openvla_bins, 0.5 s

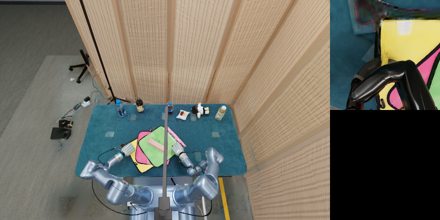R 119 349 1439, -1 56 83, -64 -64 42, 75, tips -34 87 122, -44 148 134, -48 85 91, -60 85 75, -70 83 58. L -306 353 1444, -1 55 83, 81 -48 33, 8, tips 26 98 107, 50 109 129, 49 82 88, 57 80 67, 73 82 57. Camera 1418, 1 -55 -83

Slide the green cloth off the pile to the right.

129 130 132 130 129 129 202 128 128 128 128 128 128 128 128 128 128 128 128 128 128 128 128 128 128 128 128 128 0 128 128 128 128 128 128 128 128 128 128 128 128 128 128 128
